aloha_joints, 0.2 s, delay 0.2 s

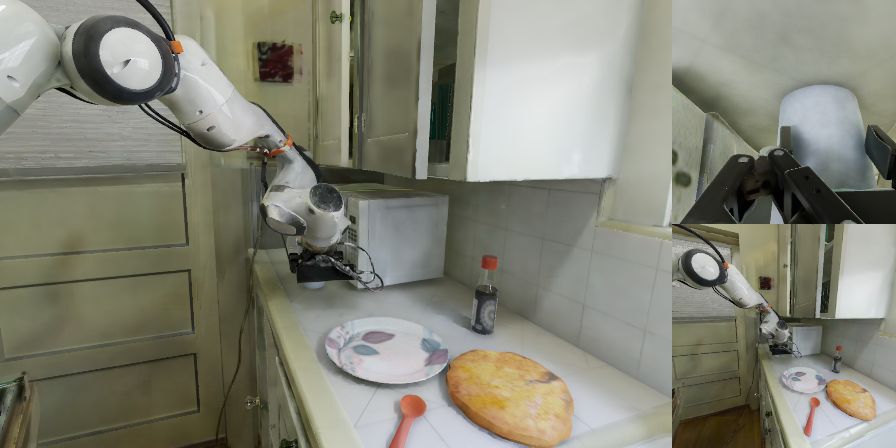R joints 7 40 7 -97 71 147 -114, 711 257 49, 28 66 -70, -92 40 1, 58. Camera 240 -572 376, 54 82 -20, 84 -55 0
[0.129, 0.703, 0.129, -1.699, 1.247, 2.564, -1.998, 0.64]

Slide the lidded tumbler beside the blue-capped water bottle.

[0.250, 0.785, 0.140, -1.585, 1.265, 2.742, -1.838, 0.65]
